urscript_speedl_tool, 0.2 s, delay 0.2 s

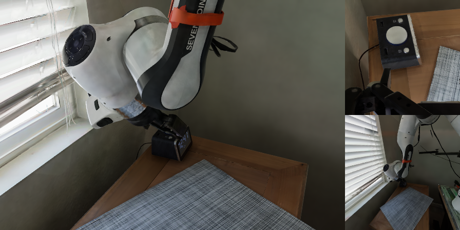R -19 390 644, 36 76 55, 85 -2 -53, 87. Camera 513, 0 48 88, 100 0 0

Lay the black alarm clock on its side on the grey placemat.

speedl(in_tool([-0.001, -0.016, 0.037, 0.07, 0.05, -0.16]), a=5)
rq_move(0)
